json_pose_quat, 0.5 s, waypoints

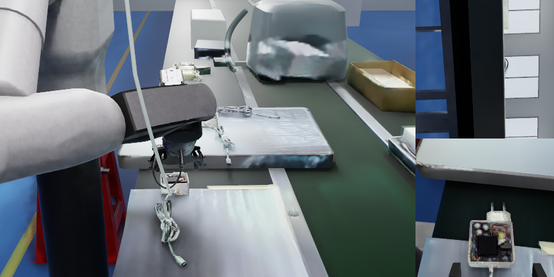R 213 -32 83, -5 73 -68, 100 8 1, 69. L 33 157 18, 100 -4 -4, 4 0 100, 59. Camera 236 -973 506, 4 93 -36, 100 -4 0
{"right": {"position": [0.213, -0.032, 0.083], "rotation": [0.289, -0.622, -0.674, -0.274], "gripper": 0.069}, "left": {"position": [0.033, 0.157, 0.018], "rotation": [0.500, 0.519, 0.498, 0.482], "gripper": 0.059}}

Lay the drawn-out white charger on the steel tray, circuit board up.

{"right": {"position": [0.212, -0.045, 0.075], "rotation": [0.290, -0.624, -0.672, -0.272], "gripper": 0.070}, "left": {"position": [0.033, 0.157, 0.019], "gripper": 0.060}}
